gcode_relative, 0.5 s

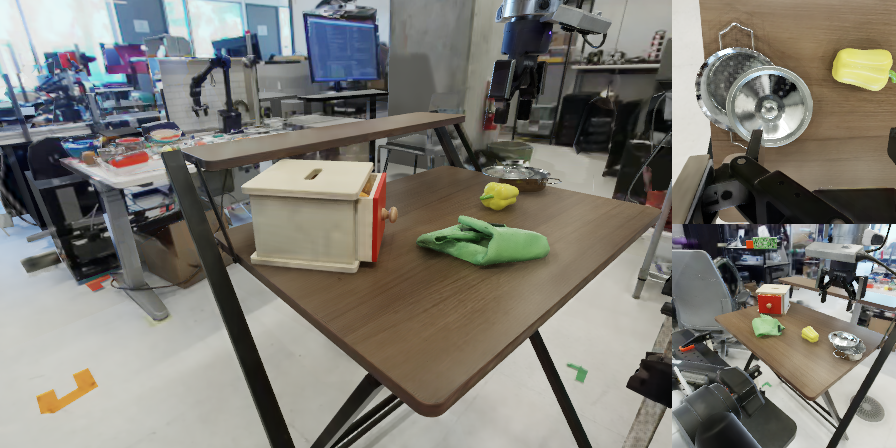R 655 -146 140, 1 4 -100, 2 100 4, 88. Camera 352 568 248, 69 -61 -39, -67 -74 -4

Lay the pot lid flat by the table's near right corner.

G91 G1 X-1.2 Y-15.2 Z-18.7 A-0.7 B0.5 C0.3 S88.4
